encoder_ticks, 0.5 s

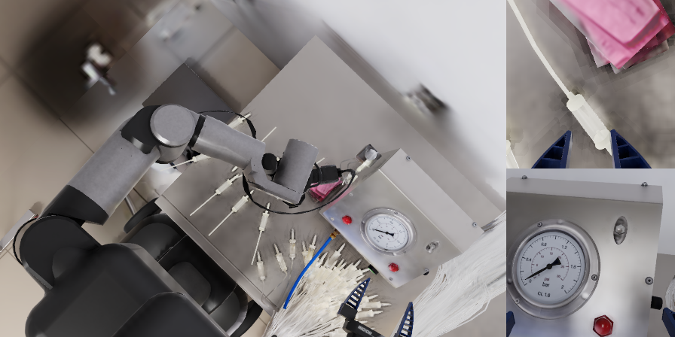R joints 29 -9 -32 -131 97 -50 34, 338 -326 210, 93 25 -28, 26 -97 -1, 102. L joints -74 25 -75 -74 -107 -73 -123, 375 -13 39, 0 -11 -99, -54 -84 9, 27. Camera 287 50 1232, 4 3 -100, 70 -71 1
2377,1941,1686,557,3149,1479,2431,102,1205,2332,1194,1202,835,1223,653,27

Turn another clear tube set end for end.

2377,1941,1686,557,3149,1479,2431,102,1168,2343,1138,1190,865,1265,1332,27
